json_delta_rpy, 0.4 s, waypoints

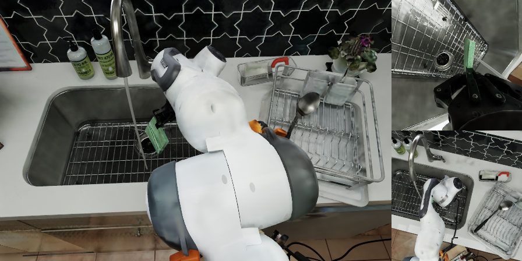R 290 576 246, -48 32 -82, -82 18 55, 3. Camera 2 143 993, 40 36 -84, 67 -75 0

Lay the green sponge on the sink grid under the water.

{"arm": {"position": {"x": -70.7, "y": 13.2, "z": -104.1}, "rotation": {"roll": -4.0, "pitch": 14.1, "yaw": -22.5}, "grip": 0.00}}
